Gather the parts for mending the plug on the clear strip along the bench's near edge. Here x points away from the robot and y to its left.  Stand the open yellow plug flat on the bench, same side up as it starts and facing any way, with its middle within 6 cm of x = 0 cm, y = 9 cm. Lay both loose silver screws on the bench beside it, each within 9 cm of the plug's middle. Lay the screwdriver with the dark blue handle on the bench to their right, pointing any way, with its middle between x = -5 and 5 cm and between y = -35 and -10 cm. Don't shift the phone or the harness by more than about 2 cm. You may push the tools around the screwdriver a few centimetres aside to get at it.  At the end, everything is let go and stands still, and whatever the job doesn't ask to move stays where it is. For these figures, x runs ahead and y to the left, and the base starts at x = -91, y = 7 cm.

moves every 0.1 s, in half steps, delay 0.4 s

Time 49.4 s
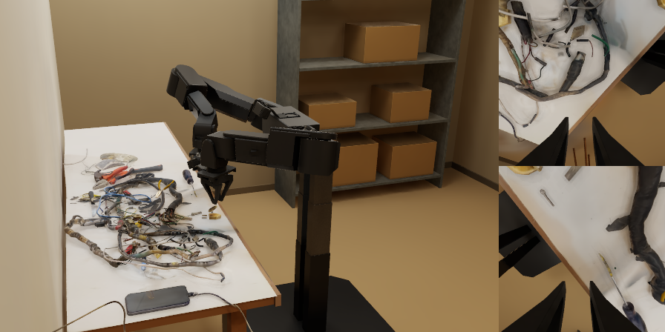C520 R464676710500600500404500529025e442595776 L479660619500600501561499579025e547600579

R496504560497536497500
R496504560499538497500e515548574
R497504558499538497500e515552572
R498506554495536496500
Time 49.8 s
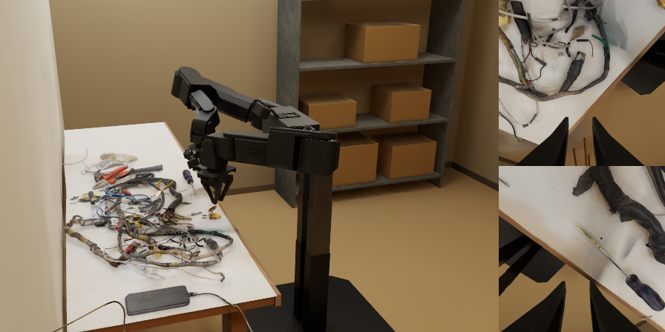C520 R461676723498600501416498554025e444599789 L479660619500600501561499579025e547600579

R496504560497538497500
R494504561496538499500
R494504559497538497500
R494504559499540497500
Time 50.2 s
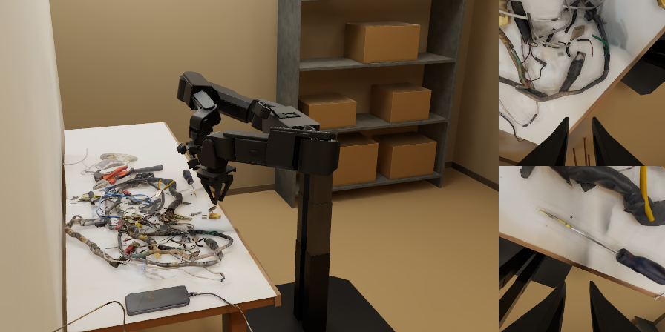C520 R458676737499600501437498578025e449605804 L479660619500600501561499579025e547600579

R492504558498540499500
R495504557497538497500e543534557
R493506555497540497500e540536554
R491508548498540499500
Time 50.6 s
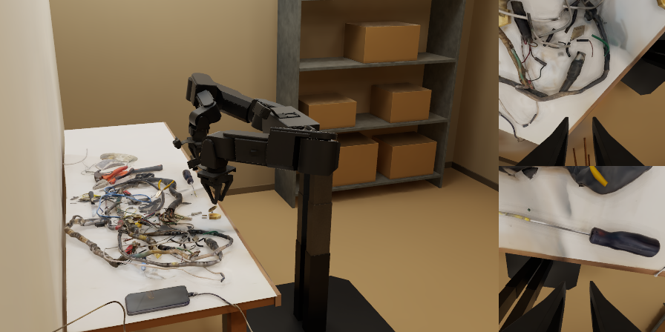C520 R455676749498600501462499592025e456610816 L479660619500600501561499579025e547600579

R494506540499538497500
R494506534497540497500
R490510539498534499500
R463514545500530515500e544516535 L490510499
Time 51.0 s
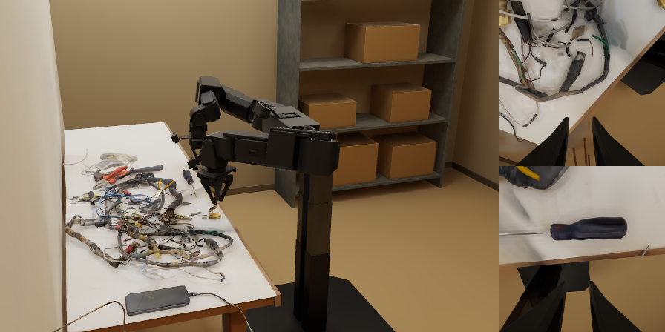C520 R454677758499600501484499599025e463612824 L479660619500600501561499579025e547599579

R487558557501520498500e541542538 L492530500e490516497
R501558565501510490500 L501526496
R494536561501506496500 L500510500
R492526552501508498500
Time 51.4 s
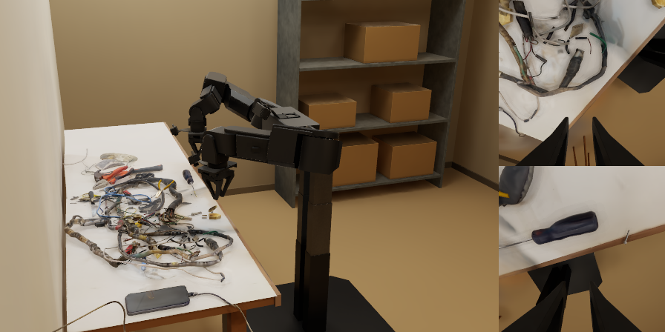C520 R451674765495600499504501600025e471611830 L479656619498600502561500579025e548599579

R496526541499506496500
R493518529
R494516525
R495516522e515526513
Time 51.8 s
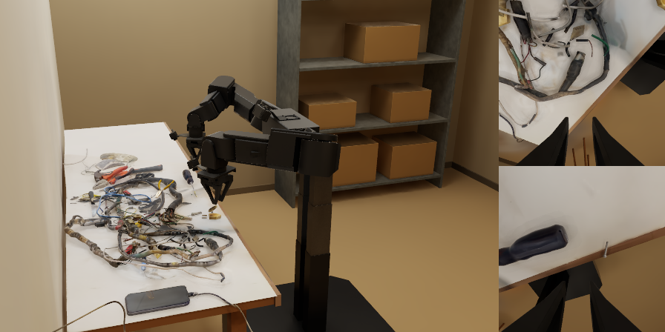C520 R450683776500600500507500600025e479616836 L479660619501600501561499579025e548601579

R496516520e515526513
R502518515
R495510515
R495510517
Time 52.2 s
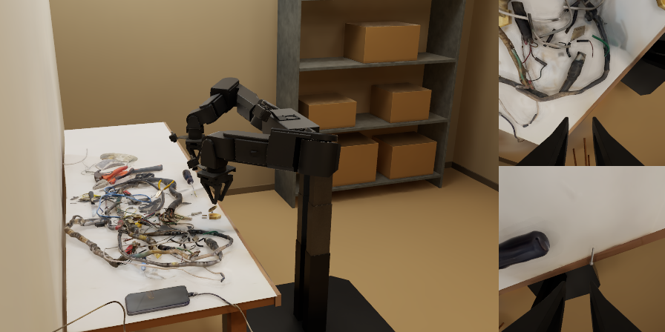C520 R449685781499600501507499600025e484618839 L479660619500600501561499579025e548601579

R498514518
R500514515
R503512509
R504510508
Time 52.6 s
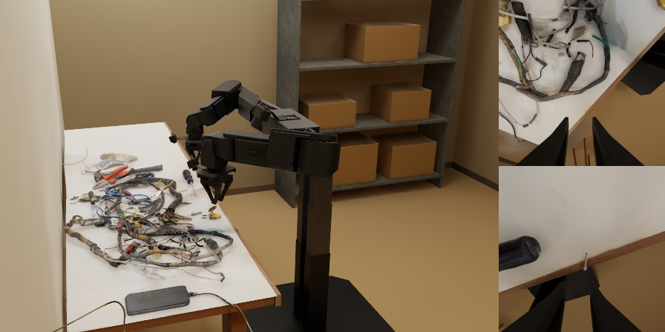C520 R448687783499600499508501600025e486621841 L479660619500600501561499579025e548601579

R504510508
R504510508
R504510508
R503508505
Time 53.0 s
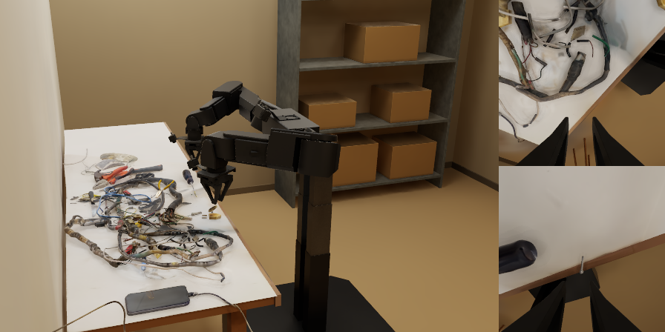C520 R448687783499600499508501600025e487622841 L479660619500600501561499579025e547601579

R501504503
hold
hold
hold
R499508502502502501500
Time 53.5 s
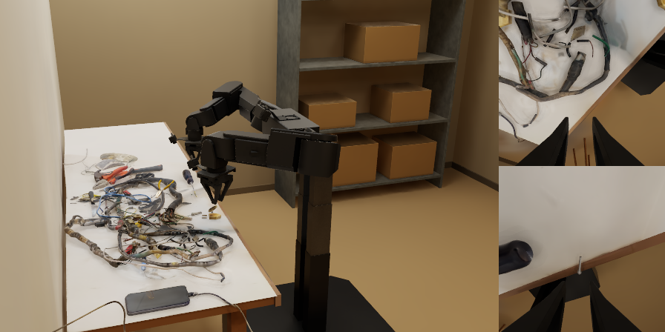C520 R448688784500600500509500600025e487622841 L479660619500600501561499579025e547601579

R497512501504504501500
R500516500
R497512497503500499500
R497512497503502499500
R495512494504502499500
R494512494
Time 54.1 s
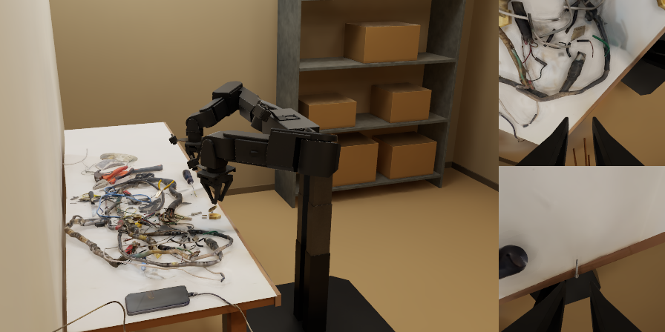C520 R448691785499600501512499599025e486622841 L479660619500600501561499579025e547601579

R492508491503498499500e480508492
R494508492e485510493
R491508489
R493504489
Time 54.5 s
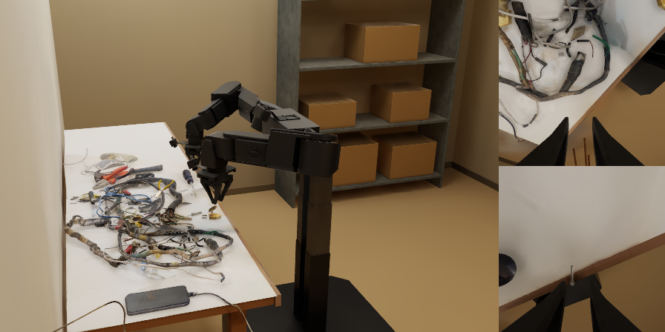C520 R448694786501600503515497599025e485623840 L479660619500600501561499579025e547601579

R493508489
R493510487
R493506487
R500500500500500500500
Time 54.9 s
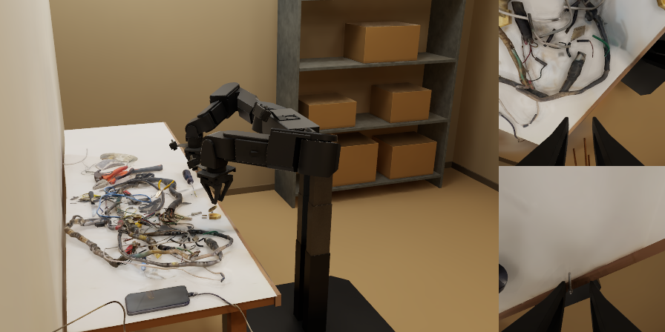C520 R448697787501600504516496599025e484624840 L479660619500600501561499579025e547601579

R500500500
hold
hold
R499500496500498500475
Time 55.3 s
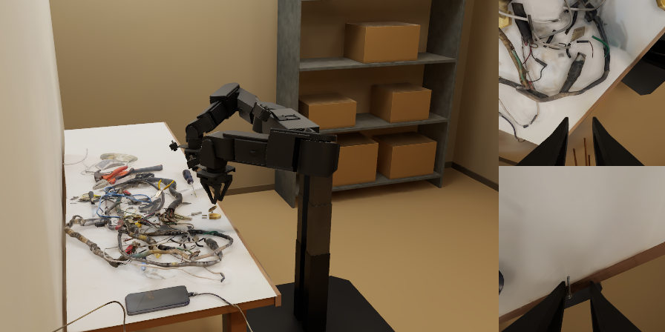C520 R448697787500600503517497599025e484624840 L479660619500600501561499579025e547601579

R499500497500498500475
R499500496500498500487
hold
hold
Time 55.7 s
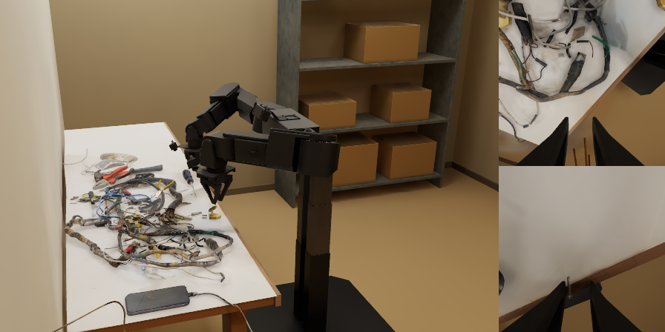C520 R448697787500600504516497599008e484624840 L479660619500600501561499579025e547601579

hold
R501482498
R501464498
R494426498
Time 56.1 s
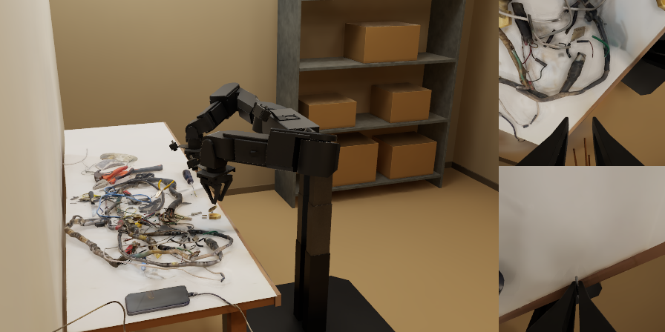C520 R448697787500600504516497599003e484624840 L479660619500600501561499579025e547601579

R497400495
R497434495496500507497
R499480497496500505497
R508502500
R506502502
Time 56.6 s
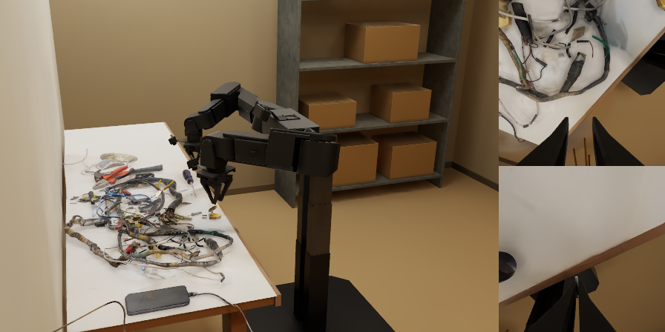C520 R448684787502600505516495599003e485622841 L479660619500600501561499579025e547601579

R506502502
R506502502
R506502500
R504500499
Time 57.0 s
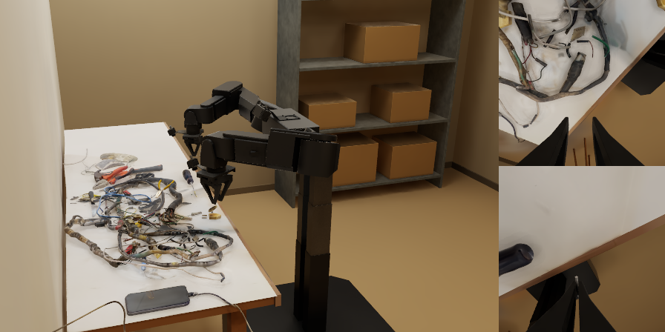C520 R447682786499600504516496599003e487622841 L479660619500600501561499579025e547601579

hold
hold
hold
hold
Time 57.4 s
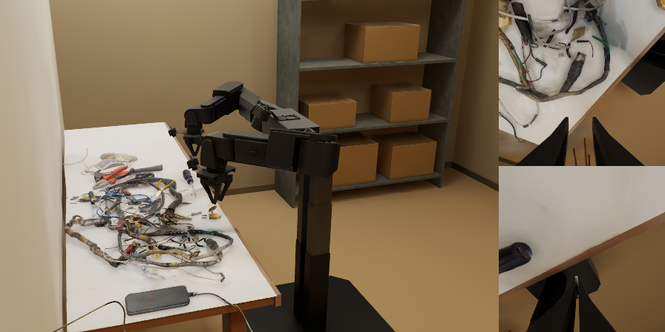C520 R448682787500600503516497599003e487622842 L479660619500600501561499579025e547601579

R502498473500488500497
R506498445500476500497
R508494425502464501497
R507492416502460501497
R507498435500470500497
R507498435500474500497
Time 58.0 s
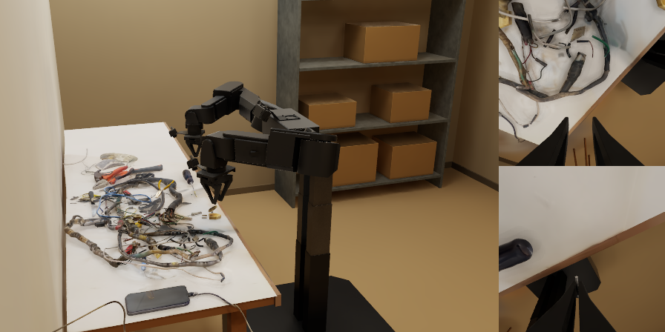C520 R449682781500600503508497600003e483620839 L479660619500600501561499579025e547601579

R512500428500476500497e433472446
R507498437500478500497e441472448
R499492448501470503497
R501496448499464502497
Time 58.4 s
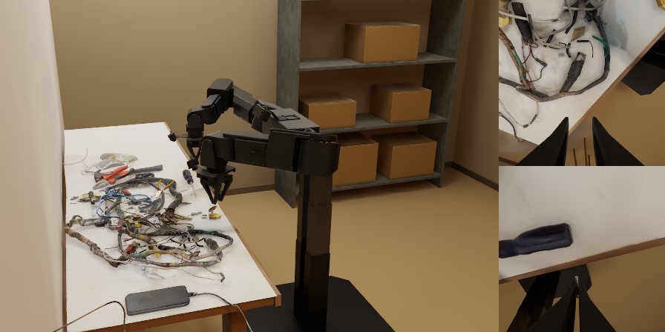C520 R450681771500600502492498600003e474617833 L479660619500600501561499579025e547601579

R506498433499460502497
R509500425501460503497
R511502424500462500497
R515504425501464498497
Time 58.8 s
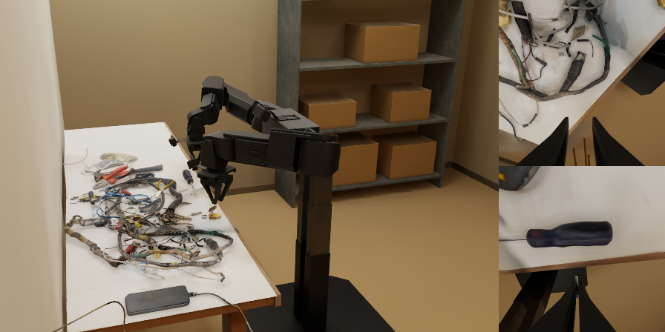C520 R452681759500600502473499596003e464613825 L479660618500600501561499579025e548601579

R514502427499466497497
R513502424499464497497
R511502426499468497497
R509504423498468499497
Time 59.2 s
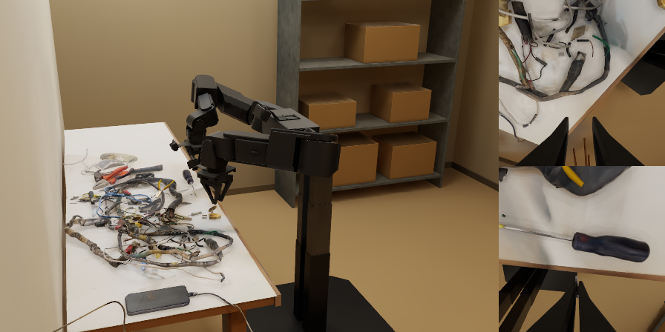C520 R454681745498600502448498585003e454610812 L479660618500600501561499579025e548601579

R505504422498468499497
R505502422498468499497
R506502420498468499497
R507502418498468499497
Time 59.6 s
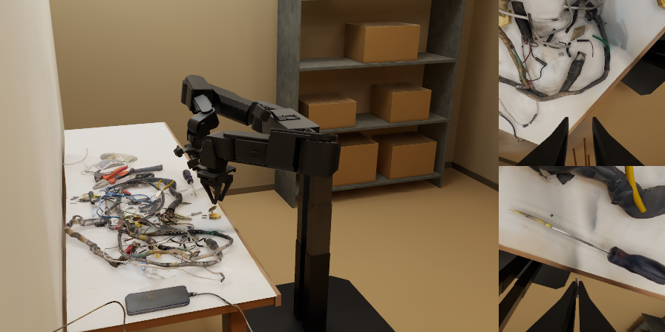C520 R457681732499600501429499570003e446608799 L479660618500600501561499579025e548601579

R508504414498466499497
R508502413498466499497
R509504417498466499497
R508504421496464499497
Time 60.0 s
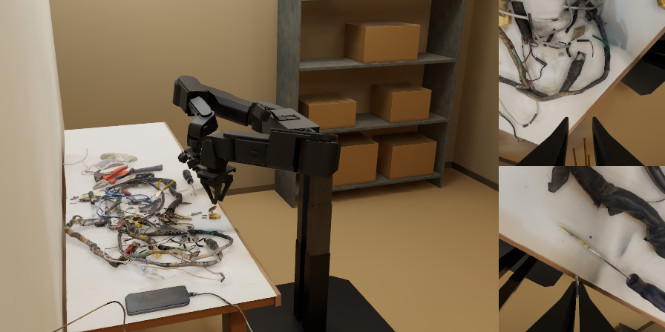C520 R459681719499600501414499551003e441606785 L479660618500600501561499579025e548601579

R508508421499476497497
R507514416500490500497e489502408
R509512438498494499497e495498429
R511520445
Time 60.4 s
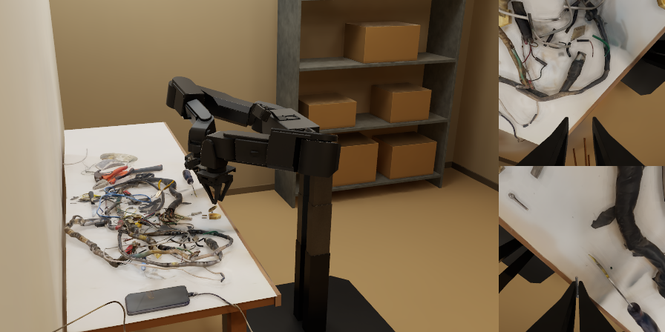C520 R461681706499600500405499530003e438605773 L479660618500600501561499579025e548601579

R506530441
R511532432
R514554450
R506570466
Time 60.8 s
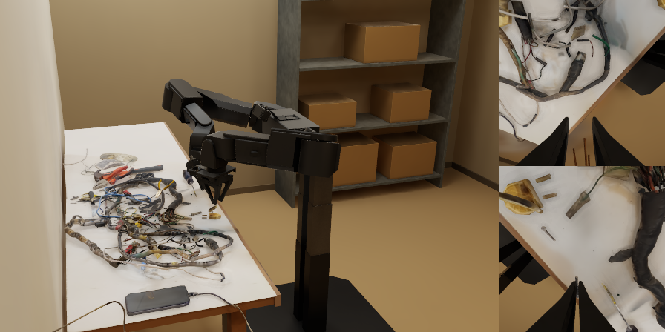C520 R462682694499600498403499525003e436606758 L479660618500600501561499579025e548601579

R507560483
R507540490
R502528488
R505526491
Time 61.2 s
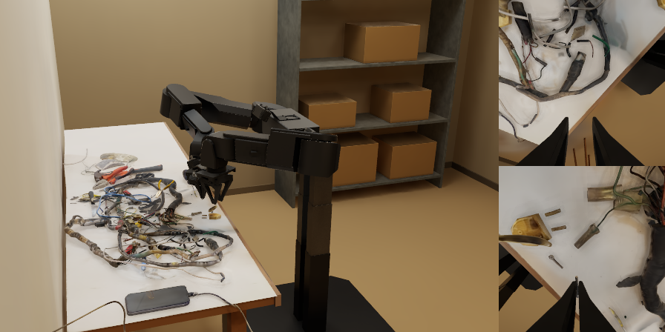C520 R463691686499600499403500525003e435610750 L479660618500600501561499579025e547601579

R509522492
R507512490
R505510489
R507510492501498498514
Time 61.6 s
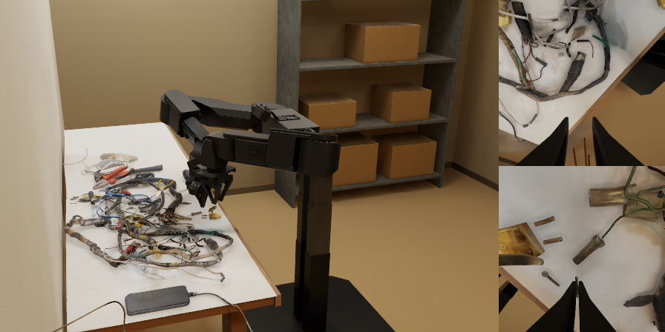C520 R463695686500600499403500526003e434613748 L479660618500600501561499579025e547601579

R507512492501498498512
R504508493501500498510
R501504496
hold
hold
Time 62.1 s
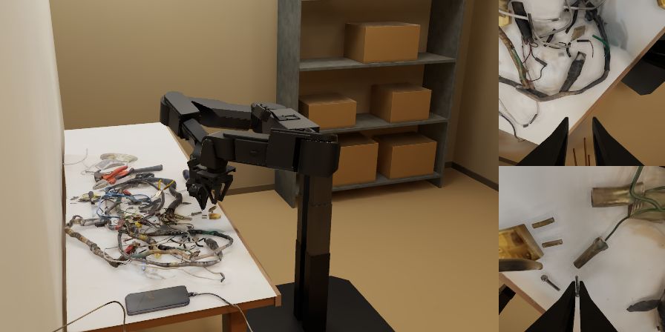C520 R464696685500600499403500525013e434614747 L479660618500600501561499579025e547601579

R501488498
R501474498
R499444497
R498414493
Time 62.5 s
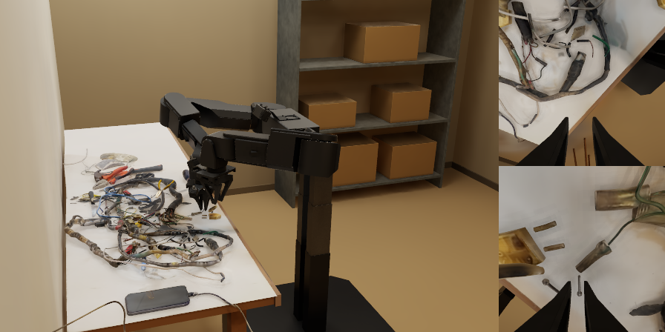C520 R464696685500600499403500526013e434615747 L479660618500600501561499579025e547601579

R492390491494500505500
R493384496494500505500
R490380497492502504512
R490378499493502502512
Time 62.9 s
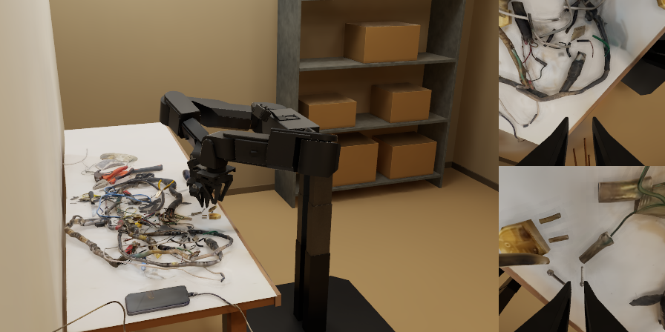C520 R465687685502600502403501525013e436609748 L479660618500600501561499579025e547601579

R490420497493502502508
R487462496492504504500
R493488502
R495490503
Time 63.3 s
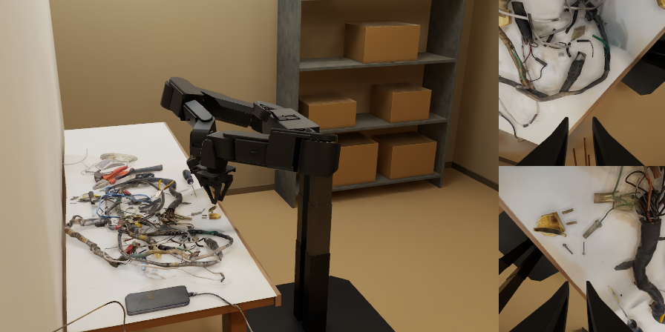C520 R465668685501600502403501524024e439599752 L479660618500600501561499579025e547601579

R495492503
R495492503
R497492503
R499494502
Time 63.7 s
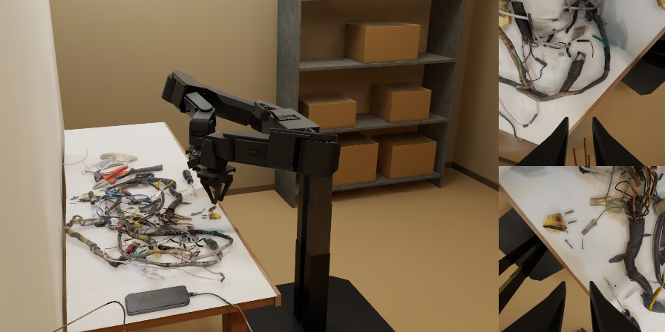C520 R464666684500600501403500524025e441596754 L479660618500600501561499579025e547601579

R500496500
hold
hold
hold
hold
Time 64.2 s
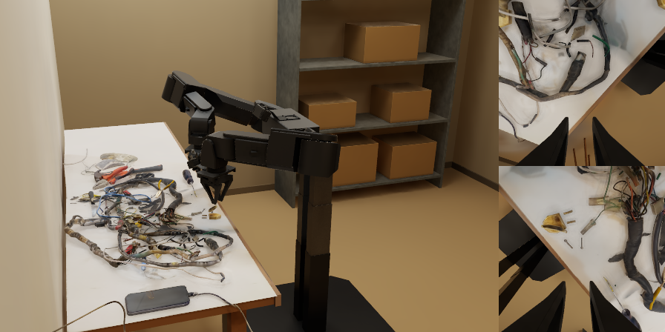C520 R464665685500600500403500525025e441596755 L479660618500600501561499579025e547601579

hold
hold
hold
hold
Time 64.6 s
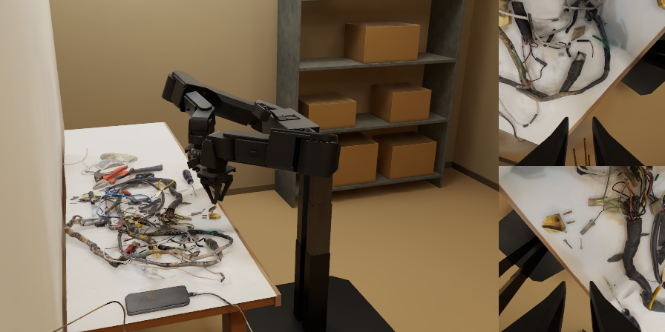C520 R464665685500600500403500525025e441595755 L479660618500600501561499579025e547601579

hold
hold
hold
hold
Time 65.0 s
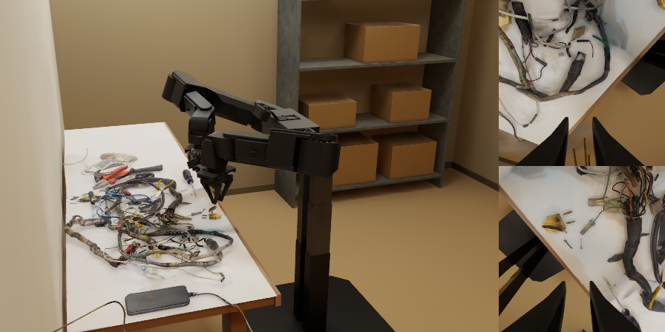C520 R464665685500600499403500525025e441595755 L479660618500600501561499579025e547601579

hold
hold
hold
hold
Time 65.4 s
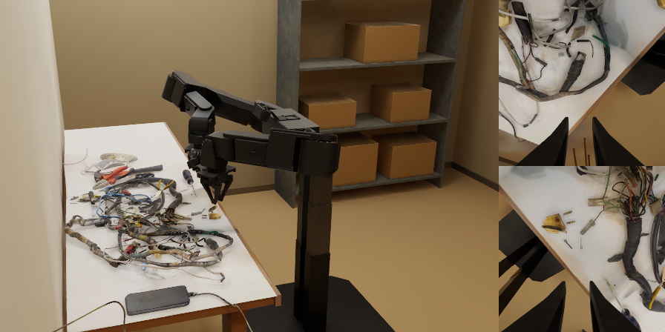C520 R464665685500600499403500525025e441595755 L479660618500600501561499579025e547601579

done
